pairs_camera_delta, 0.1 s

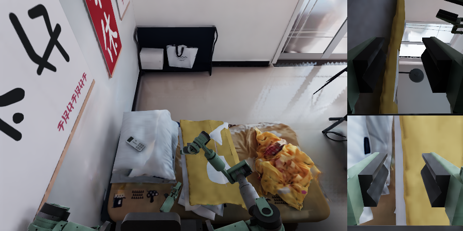R 96 260 1280, -4 29 96, 100 0 5, 33. L 36 467 1225, 51 -64 58, -2 -68 -73, 35. Camera 1609, 0 -65 -76

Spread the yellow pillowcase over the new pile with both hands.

done
